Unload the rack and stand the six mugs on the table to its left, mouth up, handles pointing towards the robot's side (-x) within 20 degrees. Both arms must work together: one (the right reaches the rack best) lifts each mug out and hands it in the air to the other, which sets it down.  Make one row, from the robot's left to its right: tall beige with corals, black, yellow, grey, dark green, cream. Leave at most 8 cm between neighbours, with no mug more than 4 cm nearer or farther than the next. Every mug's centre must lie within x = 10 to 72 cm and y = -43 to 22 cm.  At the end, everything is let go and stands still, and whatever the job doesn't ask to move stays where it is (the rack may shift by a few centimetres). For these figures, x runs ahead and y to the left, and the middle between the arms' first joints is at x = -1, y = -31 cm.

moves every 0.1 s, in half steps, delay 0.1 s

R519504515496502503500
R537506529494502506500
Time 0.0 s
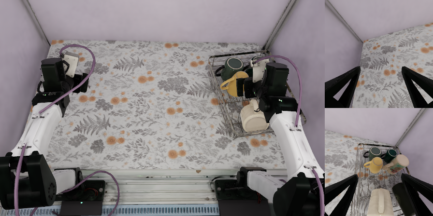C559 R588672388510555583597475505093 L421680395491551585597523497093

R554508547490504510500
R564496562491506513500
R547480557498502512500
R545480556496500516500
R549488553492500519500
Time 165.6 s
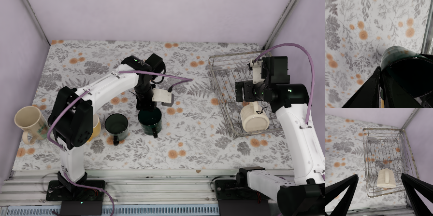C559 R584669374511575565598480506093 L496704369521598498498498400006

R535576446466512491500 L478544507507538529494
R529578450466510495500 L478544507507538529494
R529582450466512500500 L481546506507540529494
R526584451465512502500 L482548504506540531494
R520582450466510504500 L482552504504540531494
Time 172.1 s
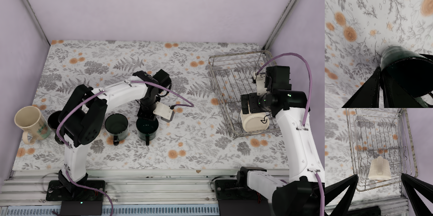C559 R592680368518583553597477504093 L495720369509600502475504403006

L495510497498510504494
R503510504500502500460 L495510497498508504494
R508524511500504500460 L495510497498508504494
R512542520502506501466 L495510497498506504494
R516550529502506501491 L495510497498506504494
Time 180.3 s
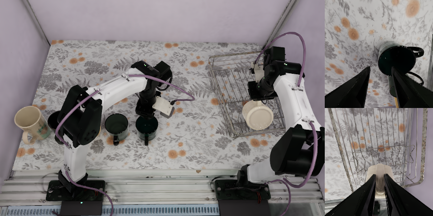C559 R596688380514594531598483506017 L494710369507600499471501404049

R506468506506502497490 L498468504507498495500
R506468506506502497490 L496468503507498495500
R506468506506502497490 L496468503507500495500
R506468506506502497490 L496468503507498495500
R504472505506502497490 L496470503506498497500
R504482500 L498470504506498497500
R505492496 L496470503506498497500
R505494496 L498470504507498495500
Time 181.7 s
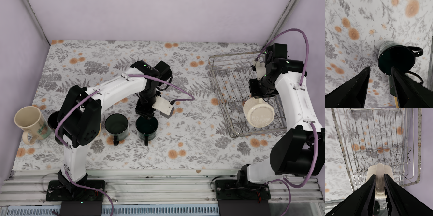C559 R596684380515593533598483505017 L494708369508600500471502404049

R503494499 L496480503
R503494499 L496492503
R503494499 L496500503
R503494499 L496500503
R503494499
R503474499 L498488512492490494500
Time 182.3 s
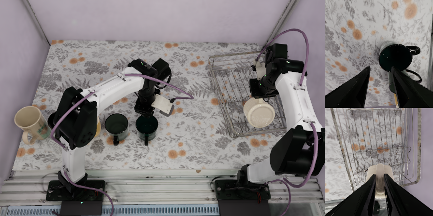C559 R596684380515593533598482505017 L494706369509600501471504404049

R500456500 L499476522483480484500
R495430502506490501490 L502470526476472478500
R488420501506482506490 L503480520468468476500
R472422497506470510490 L505498503460470477500
R455426494505460516490 L507504495456470476500
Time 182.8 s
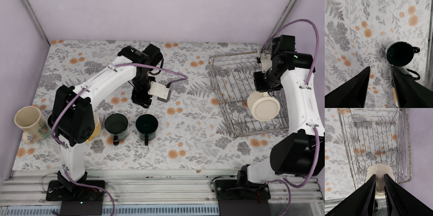C559 R596670381515590540598481507017 L492697376522598498486501401049

R453454495503464515490 L510508490463476480500
R439462499504458518490 L513502493464476478500
R428468502506454519490 L514500496463474476500
R416462505511448522490 L513498500461470472500
R408460512516444525490 L512496504459466471500
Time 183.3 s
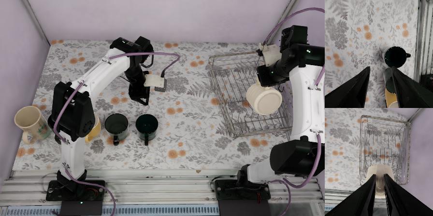C559 R590660380501589546596486526017 L491694377535593488501487401049

R399466514518440526490 L512496502457466470500
R398466513518440526490 L515494501456466467500
R396464512522438527490 L514494503456466467500
R396462512523438528490 L514492503455466465500
R396464512525438529490 L515492506455466465500
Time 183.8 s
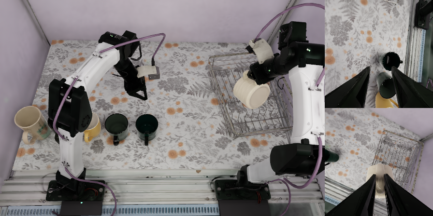C559 R576656381478585548585493552017 L490690379553583482517469407049

R395462514527438530490 L516492504455466465500
R393462518529438531490 L516494504455466465500
R392462519530438532490 L514496503455466465500
R390464518530436532490 L512496504454466464500
R390468518529436534490 L511488508459466462500
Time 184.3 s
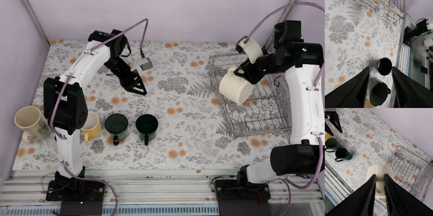C559 R563652381456577547568494573017 L489687381570569480529447420049

R388474519527434535490 L511480513462466461500
R386478518524434536490 L511474513464466461500
R384482517524434536490 L510466512465466459500
R383478515524434536490 L507458513468466458500
R381474511526434537490 L506456514468466458500
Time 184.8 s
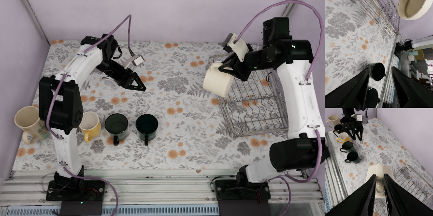C559 R549650383436567537544492590017 L488686383583553485535428440049

R380474508525434538490 L506456519470466459500
R374470507527434539490 L505456521470466459500
R375462505528436540490 L505456521472468460500
R399458503525448538490 L506462519478476465500
R407454500521454536490 L506462519480480469500
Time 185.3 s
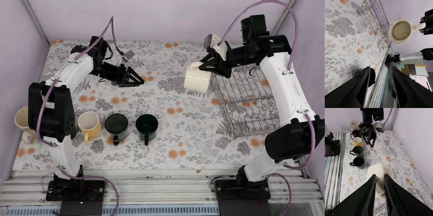C559 R532652385421558521517488598017 L487681385593537498533414462049

R420456498518460534490 L506466519484484471500
R420458496517460532490 L503472515485486474500
R424462493515462531490 L502472513486488475500
R439464490512468529490 L503474511493494480500
R447464490510472528490 L508478506494496481500
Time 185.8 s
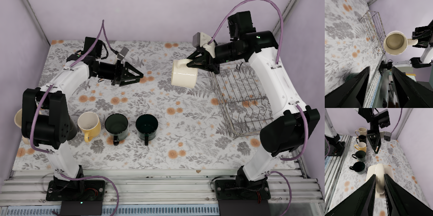C559 R524651386417553514506483598017 L486677388596528507529408474049

R451462490510474528490 L512482504495498484500
R449464489510474528490 L513488500493496483500
R447466490510474528490 L515486501495498484500
R448466488508474527490 L516486500495498484500
R448468488506474526490 L517484502497498485500
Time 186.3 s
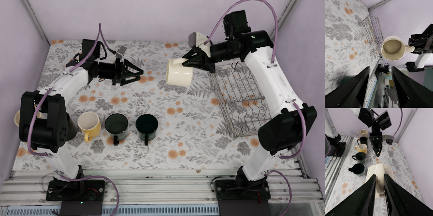C559 R521651386415551512502480598017 L487676391597523512525405480049

R454468489505476525490 L515488497498500487500
R461468488505478525490 L514490494500504491500
R468466487505478525490 L514492491504506493500
R469464486505480525490 L513496489503508495500
R469464486505480525490 L513496489505508496500
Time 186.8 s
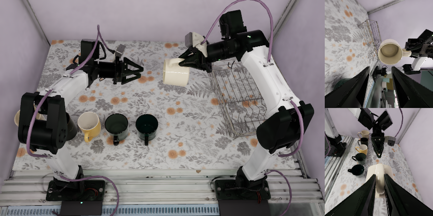C559 R519651387414550511500480598017 L487675392597520514523404483049

R471466487506480523490 L514498487503508495500
R472466485506480523490 L514498487503508495500
R472466485504480522490 L514498487503508495500
R472466485504480522490 L514498487505508496500
R470466484504480522490 L514498487505508496500
R471470482504480522490 L511500488505508496500
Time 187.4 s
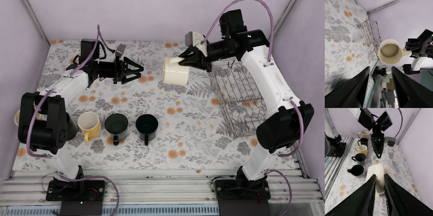C559 R519650387414550511500479598017 L488674392597520514522404482049

R471472482502480522490 L508500489502506496500
R473472483502480522490 L508502489502506496500
R471472482502480522490 L508502489502506496500
R471472482502480522490 L508502489502506496500
R471472482502480522490 L508502489502506496500
R471472482502480522490 L508502489502506496500
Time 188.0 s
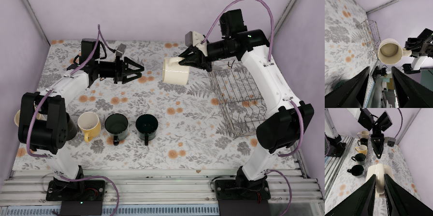C559 R519650387414550511500479598017 L488674392597519514522404481049

R471472482501480523490 L507504488499506497500
R473472483502480522490 L507504488499506497500
R478472486503484520490 L507502488499506497500
R482474486502486517490 L507504488499506497500
R484474487502486517490 L507504488499506497500
